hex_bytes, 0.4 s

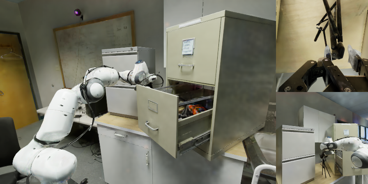R 106 346 1117, 29 89 36, -79 1 61, 31. Camera 590, -1 24 97, 100 5 0

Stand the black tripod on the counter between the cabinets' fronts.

8408018787F8813808FF4
